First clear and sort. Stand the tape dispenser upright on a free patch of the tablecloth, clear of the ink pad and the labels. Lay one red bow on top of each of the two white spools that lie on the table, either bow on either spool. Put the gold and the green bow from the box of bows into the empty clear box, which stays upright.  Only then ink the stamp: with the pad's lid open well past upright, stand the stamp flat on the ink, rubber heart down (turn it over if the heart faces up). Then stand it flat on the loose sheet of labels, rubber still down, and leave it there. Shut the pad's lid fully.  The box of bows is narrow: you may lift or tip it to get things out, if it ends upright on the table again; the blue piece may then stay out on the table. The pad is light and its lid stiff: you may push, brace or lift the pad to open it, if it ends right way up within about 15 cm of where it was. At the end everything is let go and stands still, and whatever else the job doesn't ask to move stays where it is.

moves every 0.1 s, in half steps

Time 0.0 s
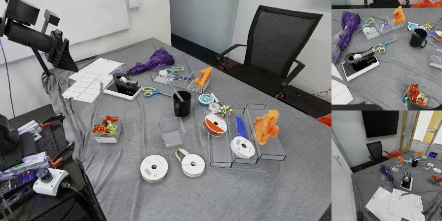C542 R408580409563565542555500417074

R506526488498514506500
R514554474498528512500
R519580464496538518492
R523602454494546522493
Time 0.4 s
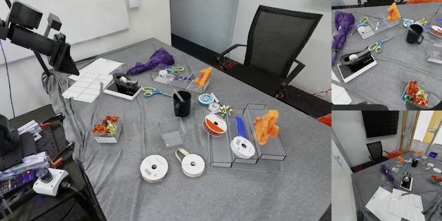C542 R410585407565567537547502412066

R525610448492550524494
R527608450492552524500
R527604450494552522493
R527602450494554522500
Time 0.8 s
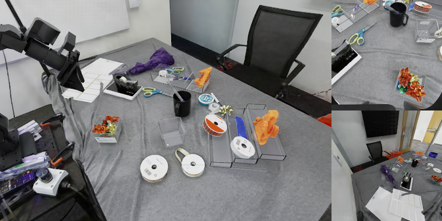C542 R413599401563575519526503403059

R519576462496540516500
R515572464496536514500
R513566466496534512500
R513568466496534514500
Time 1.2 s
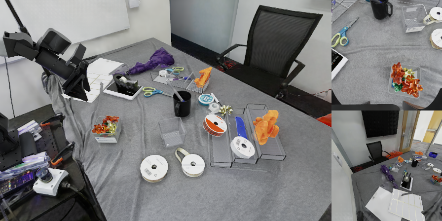C542 R416607397561579508509503400058

R507560470494526512500
R502556472494522512493
R500550474496520510493
R502550474496520510500
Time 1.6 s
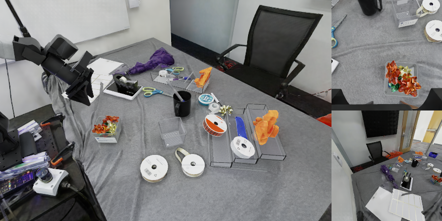C542 R418611395559581502500503400049

R500550474494520512500
R496548476494518512500
R496544478494516510500
R496540478496514510500
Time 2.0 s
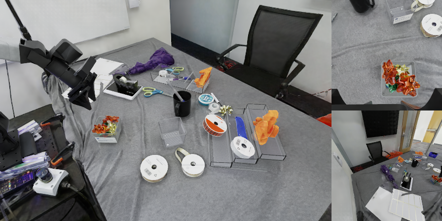C542 R419615393557582498494502400051

R498542478496514510500
R496540478494512510500
R492536482494510508500
R492530484496508508500
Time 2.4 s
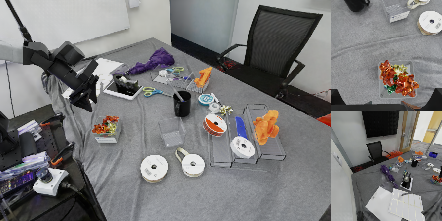C542 R420616392555583496490502401051

R490526486496506506500
R490526486496506508500
R490526486496504508500
R492524486496504506500
